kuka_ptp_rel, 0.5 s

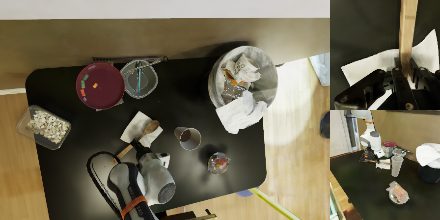R joints -2 39 18 -124 73 181 -12, 560 104 30, 28 23 -93, 74 57 36, 16. Camera 760 121 840, -6 -20 -98, -5 -98 21

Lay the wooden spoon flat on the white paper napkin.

PTP_REL {A1 -0.10, A2 0.21, A3 0.10, A4 0.18, A5 0.39, A6 0.09, A7 -0.47}
GRIP(0.2)
